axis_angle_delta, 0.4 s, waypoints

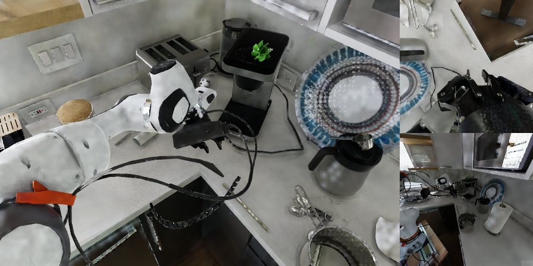R 603 90 132, 13 -37 -92, -34 85 -39, 41. Camera 92 -54 802, 62 23 -75, 35 -94 0

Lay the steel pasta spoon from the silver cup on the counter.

position: 2.1 4.7 4.0; rotation: 0.38 -0.75 -0.53 30.2; gripper: 4.2
